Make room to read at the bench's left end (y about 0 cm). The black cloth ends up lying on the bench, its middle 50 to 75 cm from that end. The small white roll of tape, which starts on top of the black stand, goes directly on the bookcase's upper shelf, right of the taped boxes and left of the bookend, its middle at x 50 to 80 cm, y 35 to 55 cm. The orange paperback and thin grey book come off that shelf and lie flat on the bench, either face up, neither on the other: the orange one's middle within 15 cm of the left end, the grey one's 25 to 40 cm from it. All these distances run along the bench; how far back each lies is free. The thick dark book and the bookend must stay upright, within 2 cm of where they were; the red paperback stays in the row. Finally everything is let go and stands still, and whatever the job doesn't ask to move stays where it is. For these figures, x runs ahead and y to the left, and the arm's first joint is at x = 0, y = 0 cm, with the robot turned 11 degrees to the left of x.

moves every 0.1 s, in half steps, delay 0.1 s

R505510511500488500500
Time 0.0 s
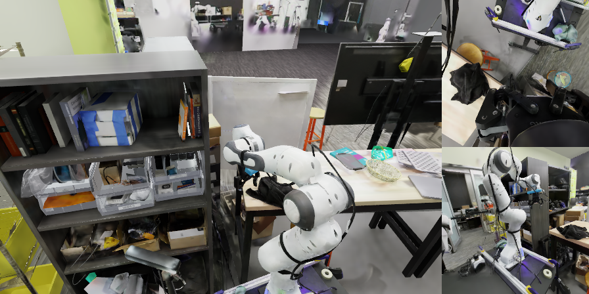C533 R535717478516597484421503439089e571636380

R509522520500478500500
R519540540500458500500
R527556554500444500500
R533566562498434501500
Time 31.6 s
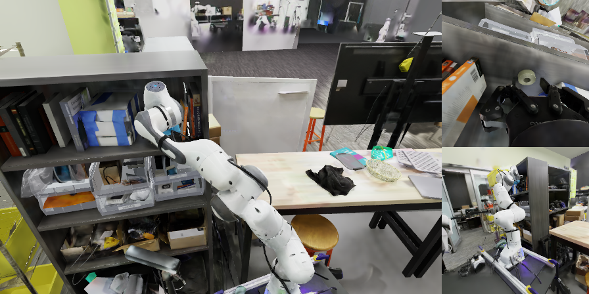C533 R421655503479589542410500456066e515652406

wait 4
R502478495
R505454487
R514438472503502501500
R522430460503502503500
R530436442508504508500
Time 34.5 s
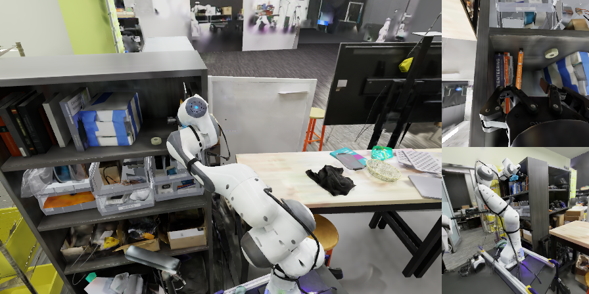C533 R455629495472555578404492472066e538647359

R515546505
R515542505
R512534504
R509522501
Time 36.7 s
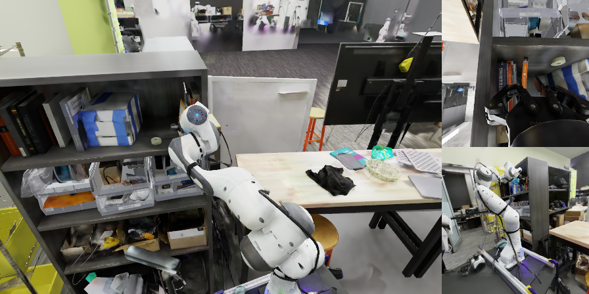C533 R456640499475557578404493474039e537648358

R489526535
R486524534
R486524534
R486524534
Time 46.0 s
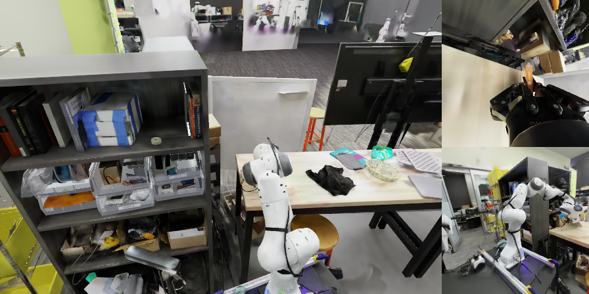C533 R548768588440557556498428570016e549667459

R498502505509500496490
R499504503507500497490
R500506500
R502508499
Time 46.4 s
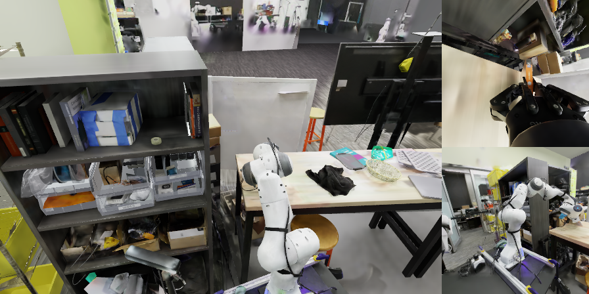C533 R548767589440555558497426567016e549667459

R501506497
hold
hold
hold
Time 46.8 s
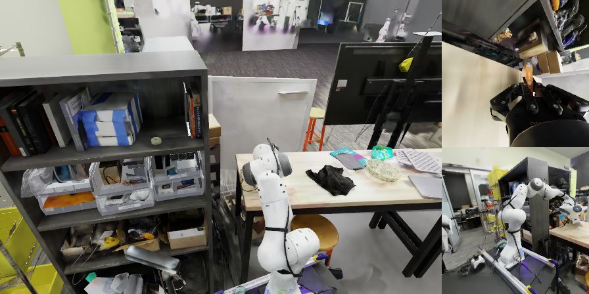C533 R548768589440555558497426567016e549668459

hold
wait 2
R499498498500500500535
R499500498500500500535
R500512489500500500535
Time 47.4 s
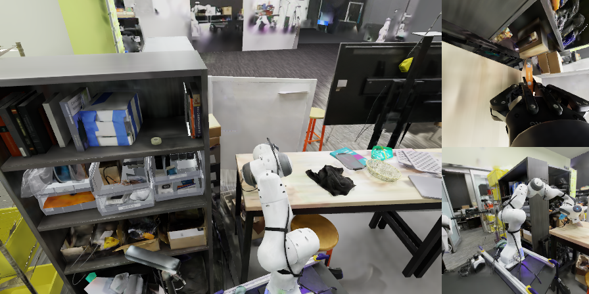C533 R548768589440555558497426567026e549668459

R501526482500500500525
R502538473498500501512
R502546469
R502542469
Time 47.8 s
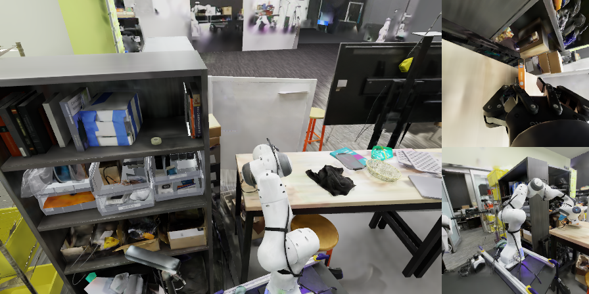C533 R548772586441555559497426567051e549668459

R500538470
R501528465
R501520461
R501508450
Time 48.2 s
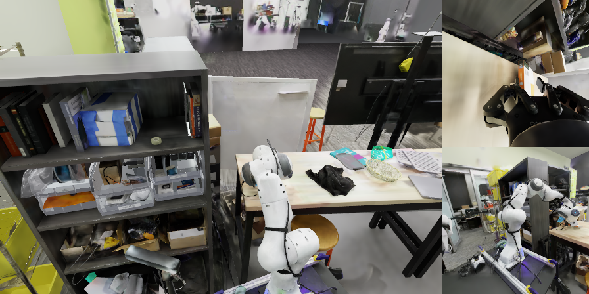C533 R549777582441556559497426567051e548667459

R500496439
R499474420
R499454405
R500424385
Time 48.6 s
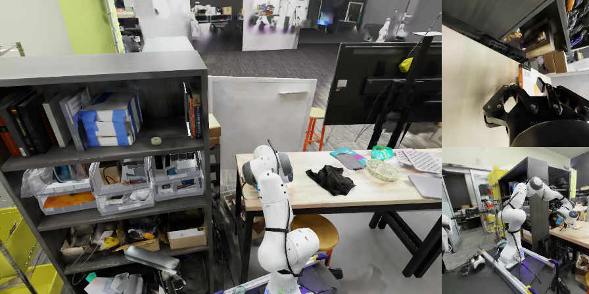C533 R549779575441556558496426567051e549664456

R498400371
R491386376
R484378385
R483388403
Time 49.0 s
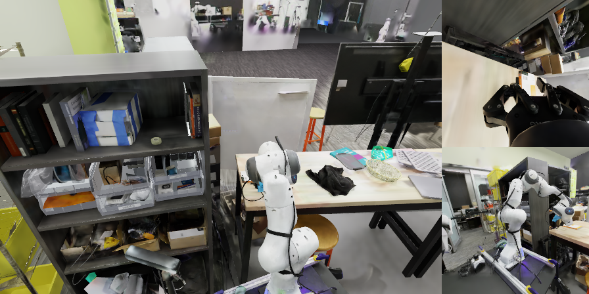C533 R549765560442555560497425566051e553650441

R483400418
R488424436
R492442449494498502500
R497466467494498502500
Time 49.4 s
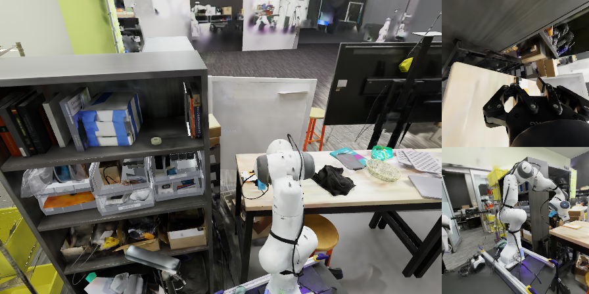C533 R547753552441554560496424565051e558641428

R501482478494500502500
R504492488494500500500
R505498491494500500500
R504496494494500500500
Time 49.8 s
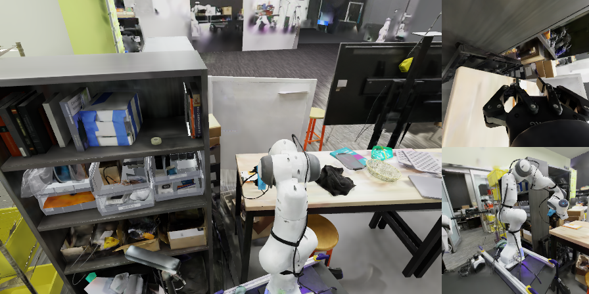C533 R546750549441554560497424565051e560639424

R505494496494500500500
R506494498
R502492499
R501492502
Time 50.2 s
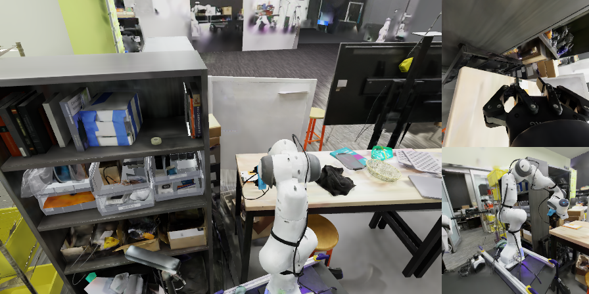C533 R547750548441555559497426567051e560639424

R501496502
hold
hold
hold
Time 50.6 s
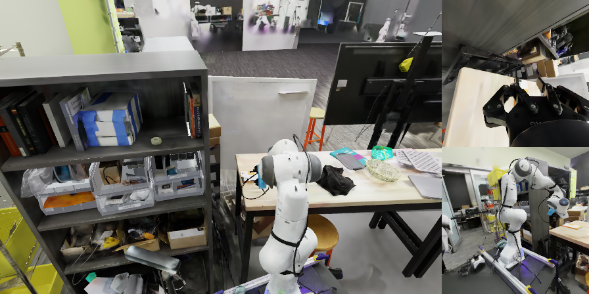C533 R547749548441555559497426567051e561639423

hold
R489478485507494491474
R480456467512490482474
R462414440524484468475
R445380415533480460491
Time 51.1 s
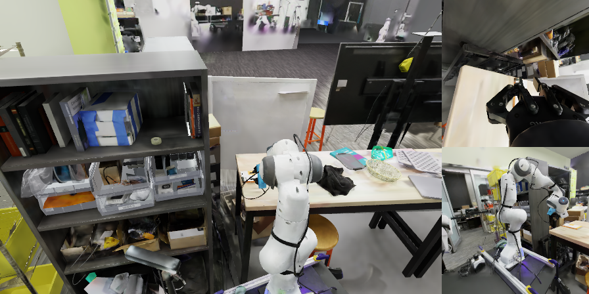C533 R546746547444559558489425565024e564637417

R435356391539474453500
R431344377543472452500
R435344371542470450500
R438352372540470451500
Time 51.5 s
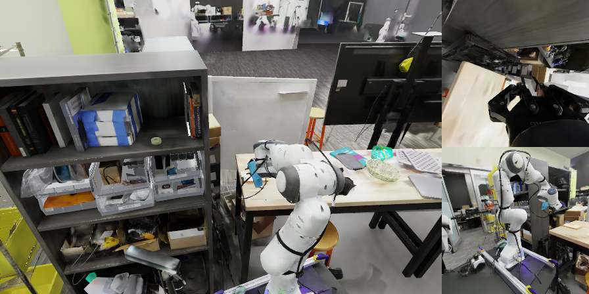C533 R537728536452561563465421551025e572635398

R441360375540472451500
R449370378539474449500
R456376384536478446500
R460380389533480445500
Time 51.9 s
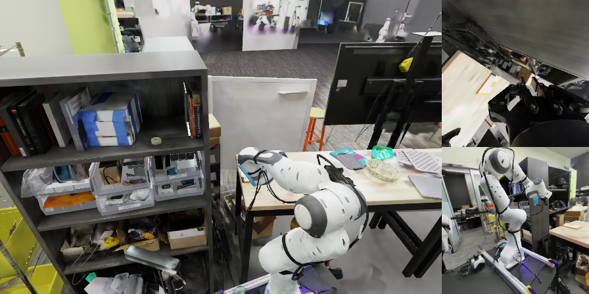C533 R525704520457558569440424526025e577639371

R458382394530484446500
R456382401530486448500
R451380408527488452500
R445378415526490452500
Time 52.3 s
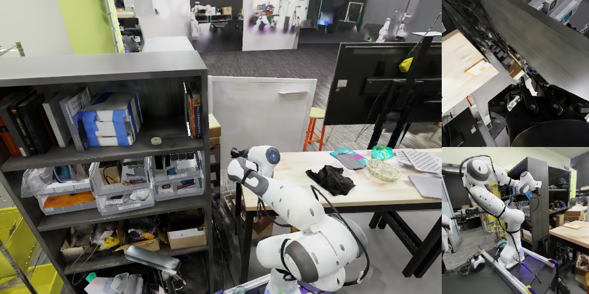C533 R516683506465555576420440506025e567650346

R437372427523494456500
R431368438523496458500
R425366451520500459500
R420368460519504462500
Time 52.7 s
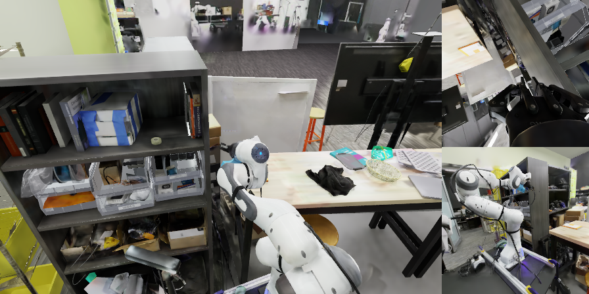C533 R505661493471549583409458493025e559663333

R416368470516506465500
R412366476515508468500
R410366481514510470500
R408364487514510470500
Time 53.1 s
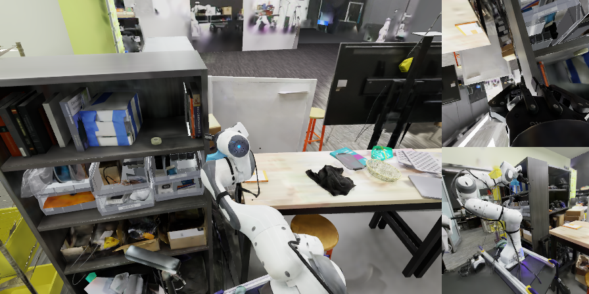C533 R492640485479542588404475489025e550667332

R407366491514512472500
R406368498513512473500
R410378514514512477500e419460575
R415386531513512479500e423454584
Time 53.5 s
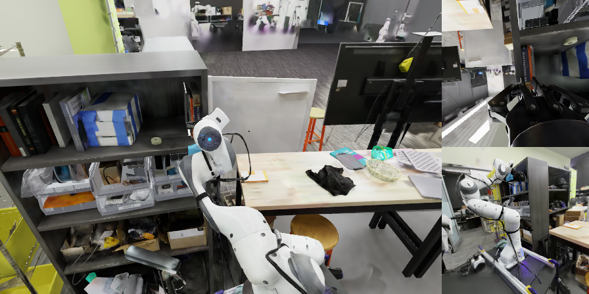C533 R477617477491531595401493493025e537667336

R429408564515514485500
R443428591520518490500
R463452609522520495500
R475468617523520499500
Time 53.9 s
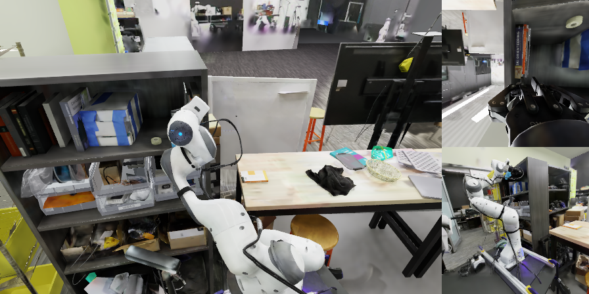C533 R466604483499519598400500499025e526666344

R488484605515516500500
R495490591509512501500
R498492577503508501500
R497492571
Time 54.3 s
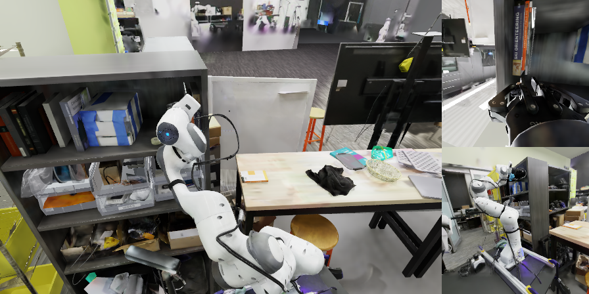C533 R464603494506511599400501506025e517667352

R496494569
R498494572
R502494562495498504500
R504494550495498504500
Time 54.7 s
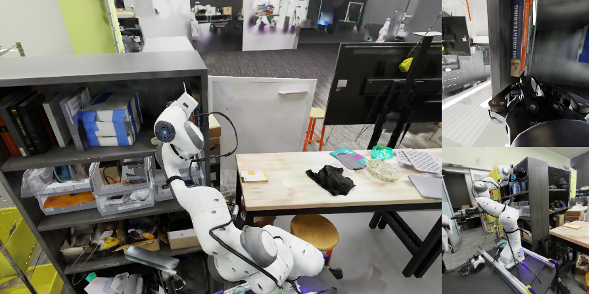C533 R462603499507510599400502507025e514666356

R505494539495498504500
R506496530495500504500
R505498528
R508498529
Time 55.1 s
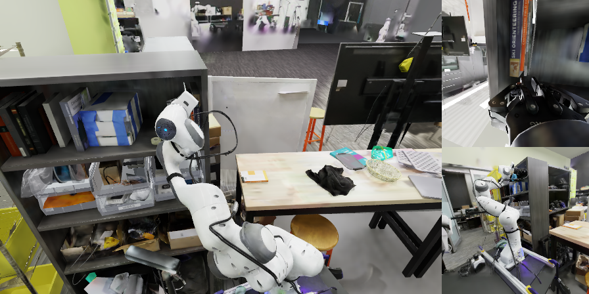C533 R462602501506510599400501506025e513665358

R507498527
R507498521
R503498512
hold
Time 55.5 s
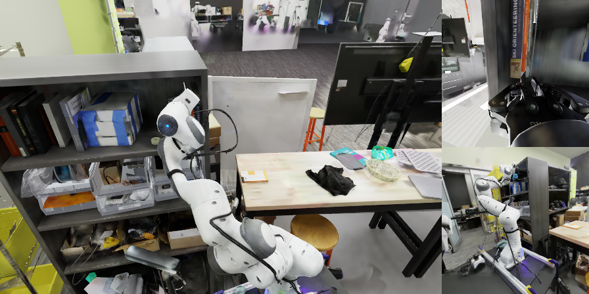C533 R463602505507512599400500507025e513663360

R498502494
R499504492
R500506494
R502504495
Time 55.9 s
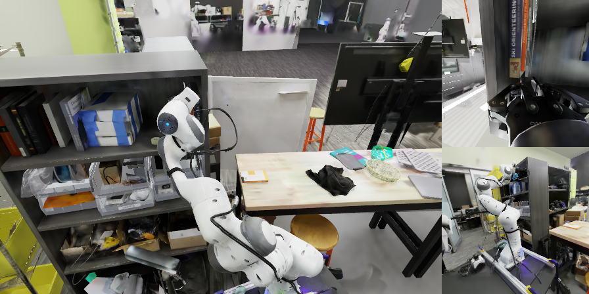C533 R463601505506512599400500506025e514663361

R504504494
R504502494
R504502494
R504502494
R504502494
R505502496
R506502498
R506502500
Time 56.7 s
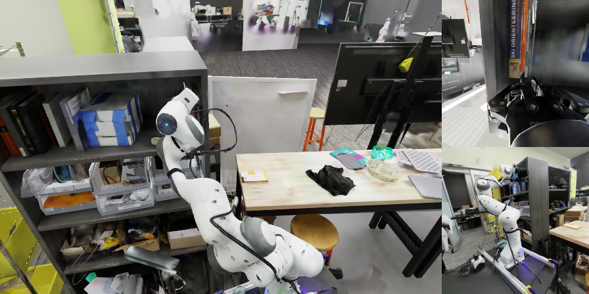C533 R462602505506512599400500506025e513663361

R506502500
R506502500
hold
hold
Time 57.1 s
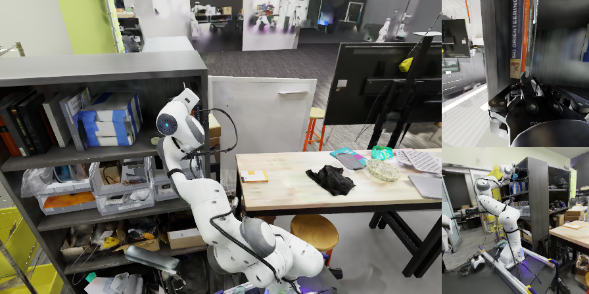C533 R463602505507512599400500507025e513663360

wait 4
R496500510
R493502518
R490502528
R489502535
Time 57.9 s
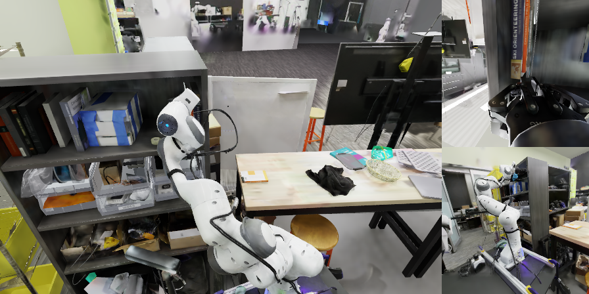C533 R463603505507513599400500507025e513663360

R487500542
R487498547
R486496538
R484492535
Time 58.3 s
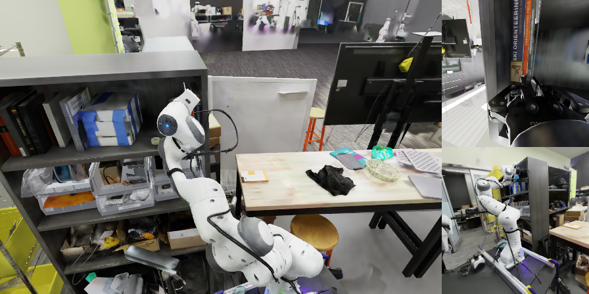C533 R464604509509512599400500509025e512664362

R482490534
R479488533498494501500
R478488535498494501500
R477488538498494501500
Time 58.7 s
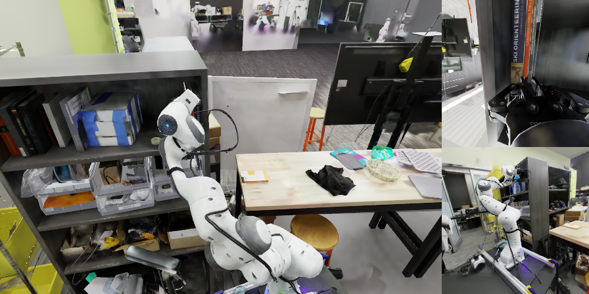C533 R464604510509511599400501509025e511664363

R479488543497494503500
R481488543497494503500
R482490540497494503500
R482494536496492502500
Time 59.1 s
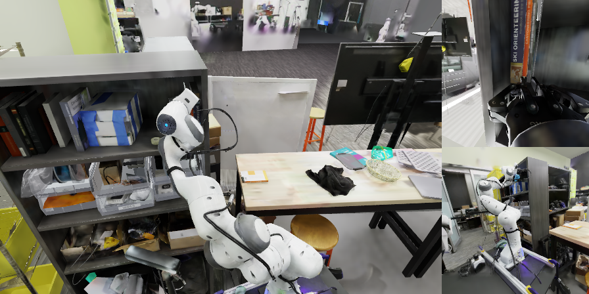C533 R463603511510510599400501510025e510664364

R483496533496492502500
R483496531494492502500
R483496531494494502500
R486496530494494502500
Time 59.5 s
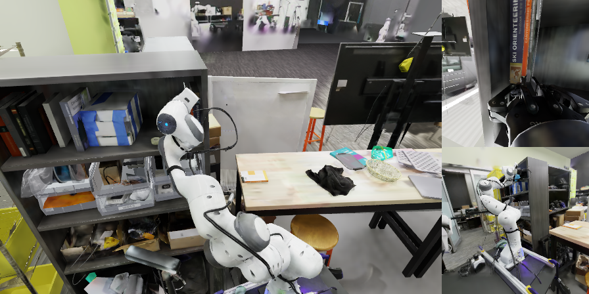C533 R463603512509510599400501509025e510663366

R489498526496496502500
R494500522
R497502514
R501494502
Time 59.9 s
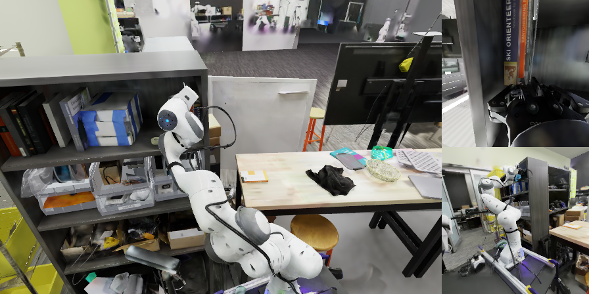C533 R461604516507513599400499507025e511661369

R502492488
R503494486
R503494486
R505496487
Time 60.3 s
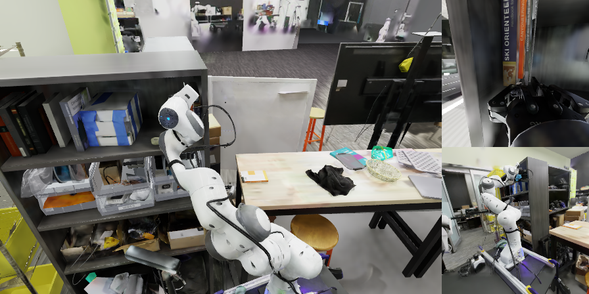C533 R460603517506513599400499506025e511660370

R505498487
R506500489
R504504490
R506506493
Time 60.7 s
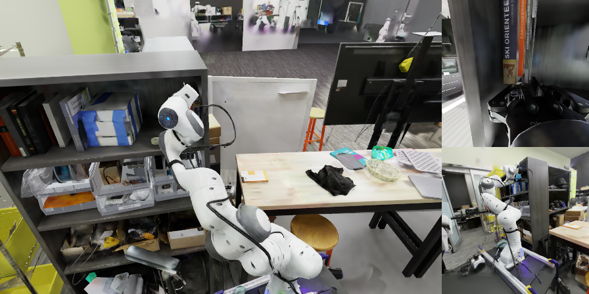C533 R460602516506512599400499506025e511660370

R505506496
R506506500
R505506502
R505504502
